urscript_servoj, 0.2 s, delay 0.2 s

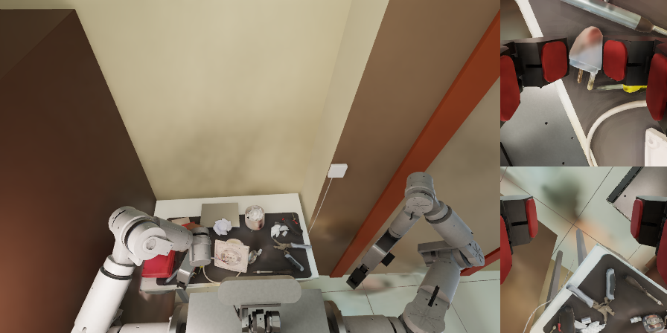R joints -23 43 -131 115 -87 124 -156, 252 -432 207, -6 5 -100, -61 79 8, 106. L joints 144 -114 49 96 47 48 -152, 336 279 19, 7 23 -97, 92 -38 -3, 14. Camera -114 32 1259, 66 -3 -75, -3 -100 1
servoj([-0.4070, 0.7427, -2.2866, 2.0004, -1.5258, 2.1668, -2.7226]) # right
rq_move(0) # right
servoj([2.5204, -1.9912, 0.8586, 1.6712, 0.8276, 0.8321, -2.6573]) # left
rq_move(222) # left

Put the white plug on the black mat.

servoj([2.5147, -1.9861, 0.8533, 1.6730, 0.8260, 0.8384, -2.6549]) # left
rq_move(137) # left
